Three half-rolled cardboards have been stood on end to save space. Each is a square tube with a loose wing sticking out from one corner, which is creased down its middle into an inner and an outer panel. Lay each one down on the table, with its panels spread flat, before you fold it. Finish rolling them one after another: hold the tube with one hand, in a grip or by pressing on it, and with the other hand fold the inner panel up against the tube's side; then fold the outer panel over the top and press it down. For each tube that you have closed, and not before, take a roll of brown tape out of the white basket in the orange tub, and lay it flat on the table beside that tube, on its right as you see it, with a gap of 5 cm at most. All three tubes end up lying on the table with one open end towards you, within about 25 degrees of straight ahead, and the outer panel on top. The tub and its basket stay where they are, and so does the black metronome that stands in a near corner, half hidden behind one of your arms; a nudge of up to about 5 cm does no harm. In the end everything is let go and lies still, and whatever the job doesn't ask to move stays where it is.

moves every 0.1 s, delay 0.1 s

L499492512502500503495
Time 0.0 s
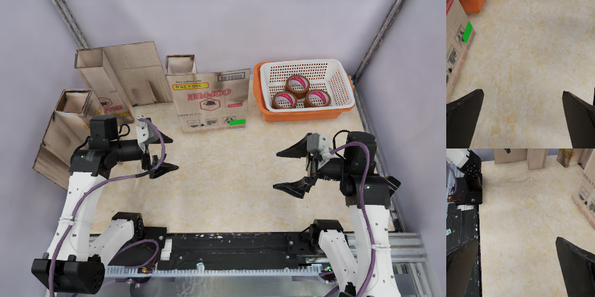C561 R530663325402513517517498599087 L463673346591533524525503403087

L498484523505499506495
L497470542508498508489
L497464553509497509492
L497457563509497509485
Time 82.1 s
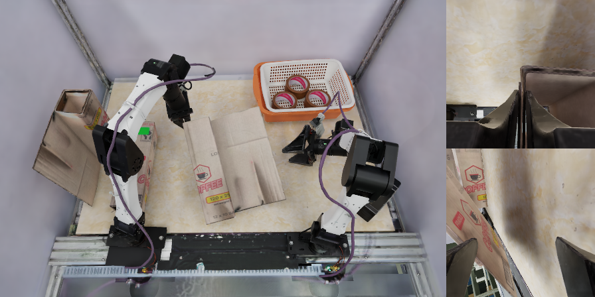C561 R552721368412538528540592501087 L463704385512599501597488520007

R498499497 L487566494473499508494
R499499498 L486559493475500505494
L485556494477501503494
L488551492479502502494
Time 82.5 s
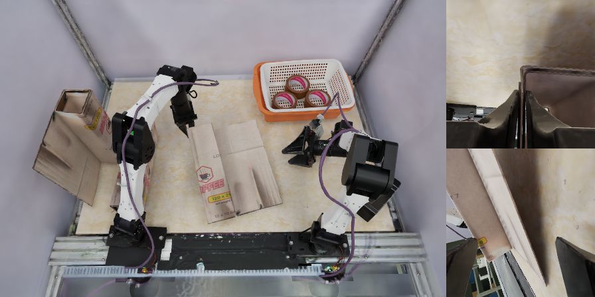C561 R552721367411537527539592501087 L462718387509599487597494523007

L490547490481503502494
L491540488483503502494
L491536487484503503494
L491531487486503503494
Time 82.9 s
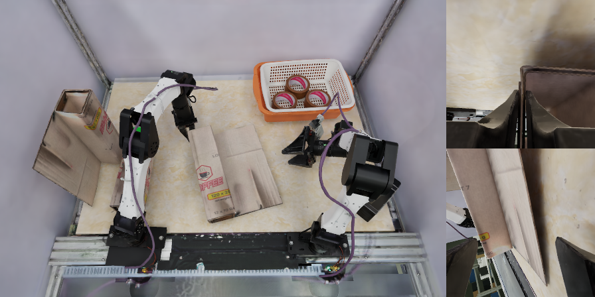C561 R552721367411537527538592500087 L462729389512597477597494524007

L490528487487503504494
L490523486488503504494
L490520486489503505494
L489518486489503505494
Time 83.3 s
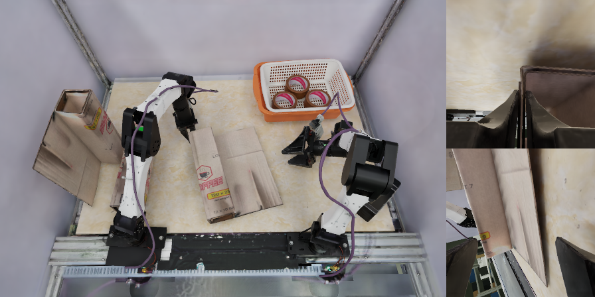C561 R552721367411537527538592500087 L462732389513596475597493524007

L489518486490502505494
L489517485490502505494
L489517485490502505494
L489516485490502505494
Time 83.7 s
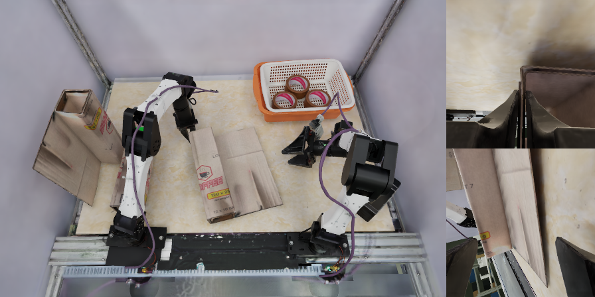C561 R552721367411537527538592500087 L462733389513596474597493524007

L490513487492502505494
L492507489494503504494
L493502492496503503494
L493502492496502503494
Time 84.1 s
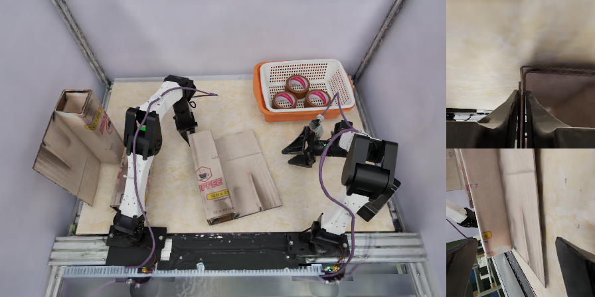C561 R552721367411537527538592500087 L461736388512595470597495524007

R488503497500497497500 L494501492497502503494
R477506494501493494500 L494502492497502504494
R467508490501491492500 L496499495499502499494
R467509491502491489500 L499496498501502494494
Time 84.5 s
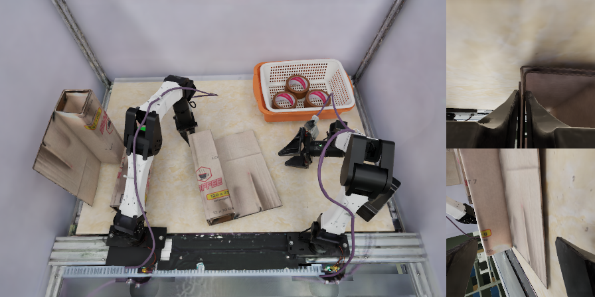C561 R545723363409538519539592502087 L461736388512595470597495524007

R470509495503492488500 L500494498503503487494
R471510498504493487500 L502491498506504480494
R479511501503496490500 L503489498508504475494
R487510502502500492500 L506487499509505472494
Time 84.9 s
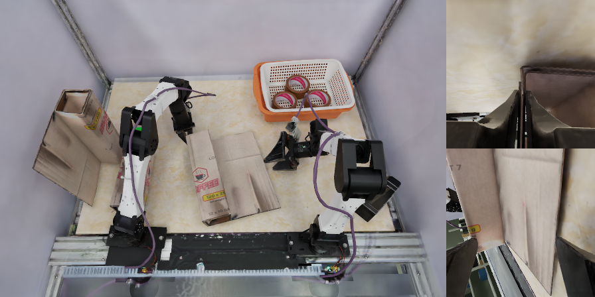C561 R534725360411544509545589509087 L460736387521593471596485522007

R497508507502503495500 L510486501509504473494
R500506508502505497500 L512484503509504475494
R500503508502504500500 L513484504508504480494
R498501506502503502500 L513484504507503485494
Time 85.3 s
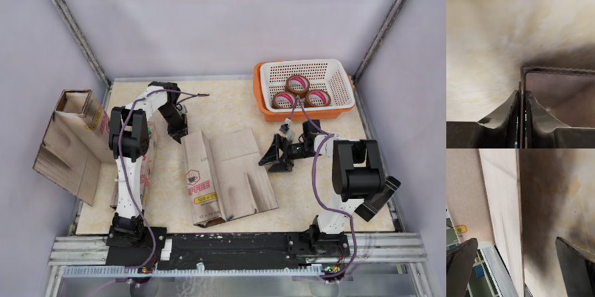C561 R532727359412546508547588509087 L459736386537589474592467519007

R486499504501503505500 L513484505506502489494
R475498500500502507500 L513484504505500492494
R465499497500502509486 L512484504504499494494
R463498500501502509486 L512485504504499497494
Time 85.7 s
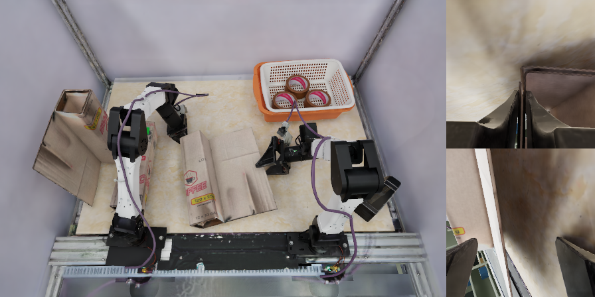C561 R527729357410544507544589506085 L459737386541588474591462516007

R470498507503503507470 L511486504503498500494
R477497512505504505479 L510487504502498503494
R486497514505504504465 L508489505500496509494
R493500511503504502478 L505492506498495516494
